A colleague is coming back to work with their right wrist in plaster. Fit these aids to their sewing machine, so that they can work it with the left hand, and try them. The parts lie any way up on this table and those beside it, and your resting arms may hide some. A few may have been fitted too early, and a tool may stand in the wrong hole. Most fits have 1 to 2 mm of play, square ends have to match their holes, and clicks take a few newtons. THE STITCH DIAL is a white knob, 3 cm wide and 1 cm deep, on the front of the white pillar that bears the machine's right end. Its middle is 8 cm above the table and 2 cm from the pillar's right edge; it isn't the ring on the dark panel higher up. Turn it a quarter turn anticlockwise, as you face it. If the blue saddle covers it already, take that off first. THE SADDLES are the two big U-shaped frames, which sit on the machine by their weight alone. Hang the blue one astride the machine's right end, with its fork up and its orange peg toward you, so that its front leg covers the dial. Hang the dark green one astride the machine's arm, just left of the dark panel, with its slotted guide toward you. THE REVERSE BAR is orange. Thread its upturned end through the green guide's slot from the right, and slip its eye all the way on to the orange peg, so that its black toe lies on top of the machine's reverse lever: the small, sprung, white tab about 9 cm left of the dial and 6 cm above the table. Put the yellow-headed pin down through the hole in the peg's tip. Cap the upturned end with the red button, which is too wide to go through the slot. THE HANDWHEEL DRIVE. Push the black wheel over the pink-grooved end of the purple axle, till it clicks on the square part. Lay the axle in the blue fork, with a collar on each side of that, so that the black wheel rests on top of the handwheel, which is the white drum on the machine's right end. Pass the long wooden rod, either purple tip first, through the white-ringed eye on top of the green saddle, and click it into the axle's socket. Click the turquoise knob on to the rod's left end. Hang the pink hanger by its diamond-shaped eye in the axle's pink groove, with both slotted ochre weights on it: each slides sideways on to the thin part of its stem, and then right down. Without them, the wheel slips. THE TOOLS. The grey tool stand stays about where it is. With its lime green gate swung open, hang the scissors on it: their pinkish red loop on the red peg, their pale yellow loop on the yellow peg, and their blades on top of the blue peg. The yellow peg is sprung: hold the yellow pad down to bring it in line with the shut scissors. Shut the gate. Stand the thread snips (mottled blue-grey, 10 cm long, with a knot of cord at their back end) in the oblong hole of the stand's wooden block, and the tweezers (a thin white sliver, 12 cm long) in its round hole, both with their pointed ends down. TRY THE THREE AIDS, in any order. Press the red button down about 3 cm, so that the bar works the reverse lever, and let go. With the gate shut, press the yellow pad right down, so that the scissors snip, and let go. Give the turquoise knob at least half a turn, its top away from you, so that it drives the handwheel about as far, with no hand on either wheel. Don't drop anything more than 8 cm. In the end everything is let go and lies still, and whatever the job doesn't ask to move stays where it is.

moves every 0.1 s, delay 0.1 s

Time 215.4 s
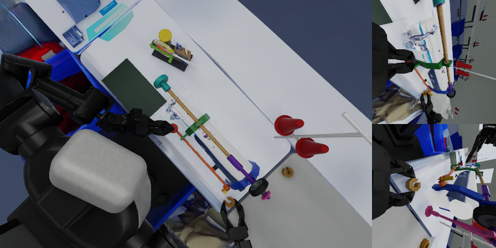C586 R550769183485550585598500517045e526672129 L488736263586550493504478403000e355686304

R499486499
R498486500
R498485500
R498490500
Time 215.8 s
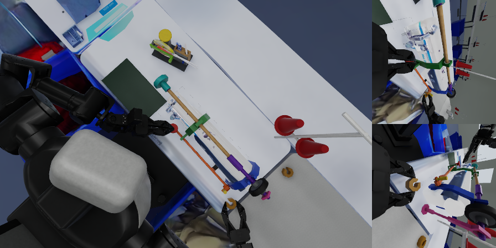C586 R550764183485550585599500517045e529666127 L488736263586550493504478403000e355686304

R498496500
R498499501
hold
hold
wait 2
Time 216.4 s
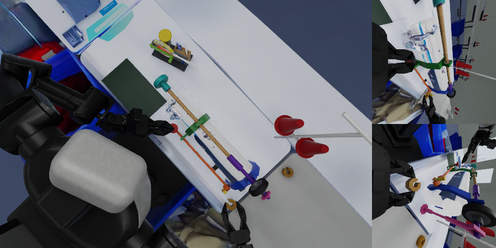C586 R550762182485550585598500517045e529663127 L488736263586550493504478403000e355686304

hold
hold
hold
R509493499
R518487497
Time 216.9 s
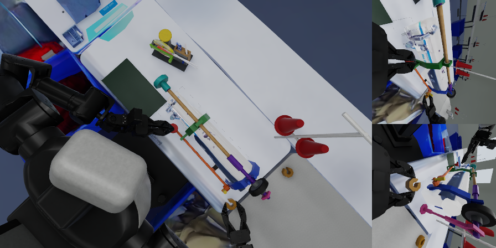C586 R550762182484549585598501518045e529663127 L488736263586550493504478403000e355686304

R534478495501501499490
R541472495
R549472500
R552474507501501498490
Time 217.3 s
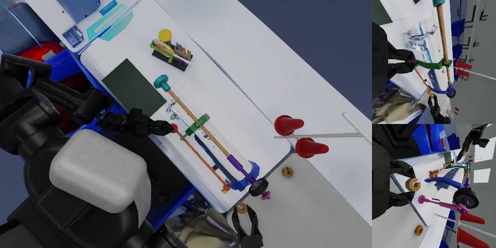C586 R562753181484549586598502518045e531660128 L488736263586550493504478403000e355686304

R551478517502501498490
R548483522
R540487524
R535488521
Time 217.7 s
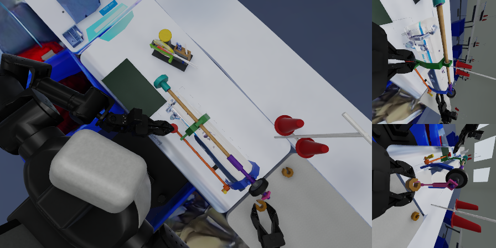C586 R580746187484548586598501517045e534660130 L488736263586550493504478403000e355686304

R518492520
R506493520
R493496515
R489498511
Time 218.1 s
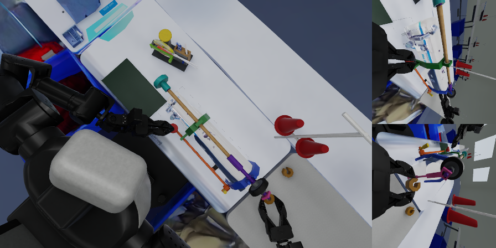C586 R585744194485548587599500517045e535660132 L488736263586550493504478403000e355686304

R492500505
R497500501
R502499499
R502500499
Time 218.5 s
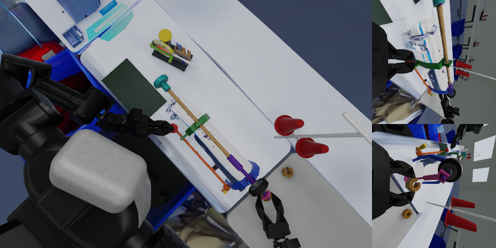C586 R582744197485548587599500517045e535658131 L488736263586550493504478403000e355686304

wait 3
R497499503
R493499506501500501490
R488499507
R487500508
R486499508
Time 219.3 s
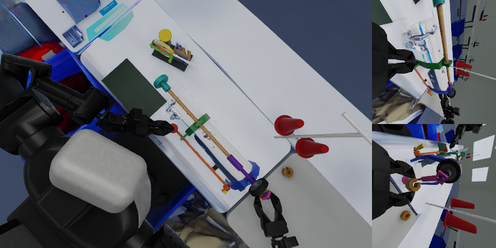C586 R580743199485547587599500517045e535656131 L488736263586550493504478403000e355686304

R486499508
R488502507
R490504506
R494507503
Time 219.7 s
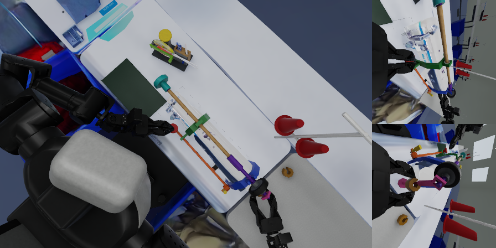C586 R576744202485547587599500517045e535654130 L488736263586550493504478403000e355686304

R497509502
R498510501
R499509501
R500509501
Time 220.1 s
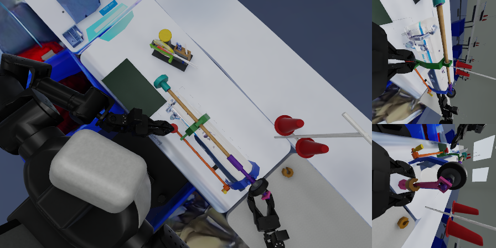C586 R574747202485547587599501517045e535657130 L488736263586550493504478403000e355686304

R500509501
R500508502
R500508502
R501506502
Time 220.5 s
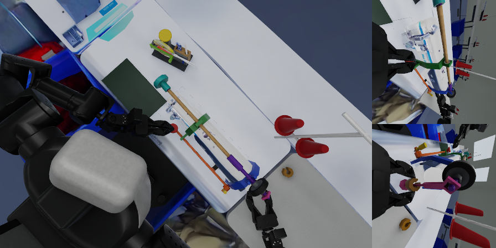C586 R574752202485547587599501517045e535661131 L488736263586550493504478403000e355686304

R501505502
R501504502
R500505502
R500504502
